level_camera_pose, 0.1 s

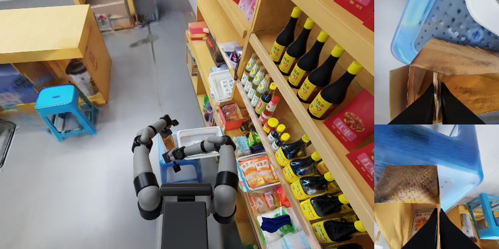R -142 1238 582, -22 87 43, -89 0 -46, 2. L -176 1201 717, -4 100 5, 61 6 -79, 8. Camera 1306, -2 83 56, 100 2 0
R464809396478587543411500454002 L456800429496600505561506421008

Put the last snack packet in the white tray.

R464809396478587543411500454000 L457797428500600500563500423005
